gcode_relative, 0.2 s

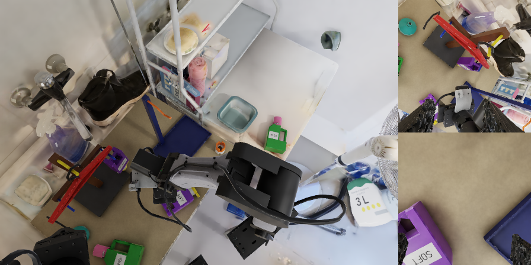R 280 27 169, 22 16 -96, 86 -51 11, 86. L 199 217 508, 64 9 -77, 71 -45 54, 42. Camera 71 30 987, 32 -23 -92, -58 -81 0

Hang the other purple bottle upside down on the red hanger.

T1 G91 G1 X-17.3 Y-5.7 Z-1.7 A-3.6 B2.8 C5.2 S86.3
T2 G91 G1 X0.0 Y0.0 Z0.0 A0.0 B0.0 C0.0 S42.2
